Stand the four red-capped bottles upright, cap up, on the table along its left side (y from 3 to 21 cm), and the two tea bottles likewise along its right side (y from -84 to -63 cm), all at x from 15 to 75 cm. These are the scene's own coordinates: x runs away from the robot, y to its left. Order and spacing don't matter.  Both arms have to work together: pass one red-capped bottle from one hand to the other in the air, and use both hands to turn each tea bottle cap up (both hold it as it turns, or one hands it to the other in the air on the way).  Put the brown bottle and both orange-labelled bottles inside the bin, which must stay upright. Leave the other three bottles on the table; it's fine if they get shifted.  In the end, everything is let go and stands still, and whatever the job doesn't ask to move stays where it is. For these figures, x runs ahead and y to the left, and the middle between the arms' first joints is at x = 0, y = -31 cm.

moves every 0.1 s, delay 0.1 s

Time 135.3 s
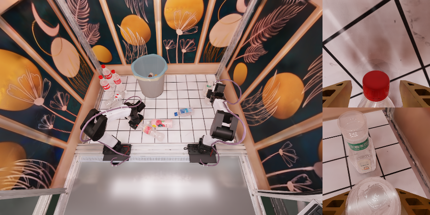C559 R598701403522564574596499471038 L450729349501600499551500586056

R498496501500499501500 L498511500501500500495
R499501499499500501500 L500504500501500500495
L500503500501500499490
R499501499 L500503500501499499490
L500503501501499499490
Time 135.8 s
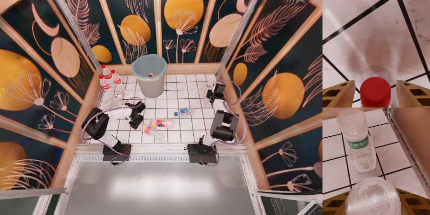C559 R598701403522564574596499471038 L450731349501600499551501586045

L500503500501500500490
R498500499 L500503500501500500490
R498500499 L500503500501499499490
L499503501501499499490
L499503501501499500490
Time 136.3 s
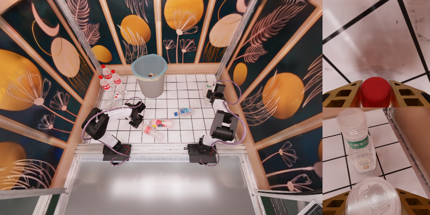C559 R598701403522564574596499471038 L450731349501600499551500586028

L499503500501500500490
L499503499501500500495
L499502499500500500495
L499502499500500500495
L499501499500500500505
